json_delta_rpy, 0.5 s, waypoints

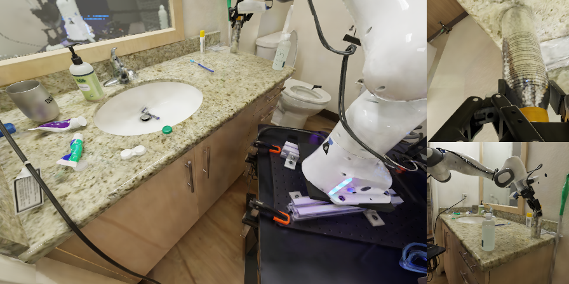R 351 -827 143, 19 -46 -87, 92 38 -1, 51. Camera 301 341 369, 9 -69 -71, -99 -17 4

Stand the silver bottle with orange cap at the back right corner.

{"arm": {"position": {"x": 4.3, "y": -5.3, "z": -3.8}, "rotation": {"roll": -0.1, "pitch": -0.4, "yaw": 0.6}, "grip": 0.12}}
